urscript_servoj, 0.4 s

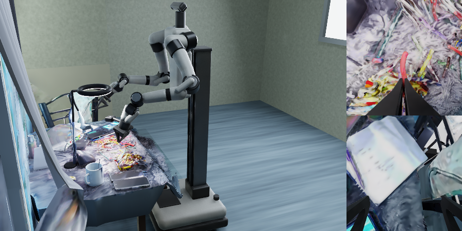R joints 20 14 -2 -122 -5 51 0, 526 -237 150, 73 -11 -67, 3 -98 20, 89. L joints 6 48 -9 -112 -2 49 -45, 465 274 100, 27 -27 -92, -69 -72 1, 3. Torso joints 720. Base. Camera 694 1912 835, -29 -89 -34, -95 31 0
servoj([0.3506, 0.2428, -0.0291, -2.1216, -0.0875, 0.8962, -0.0003]) # right
rq_move(3) # right
servoj([0.1118, 0.8398, -0.1615, -1.9470, -0.0361, 0.8477, -0.7774]) # left
rq_move(248) # left
set_torso([0.720])
set_base([0.000, 0.000, 0.0000])

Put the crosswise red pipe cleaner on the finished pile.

servoj([0.1063, 0.8419, -0.0316, -1.7031, 0.0005, 0.7134, -0.8061]) # left
rq_move(255) # left
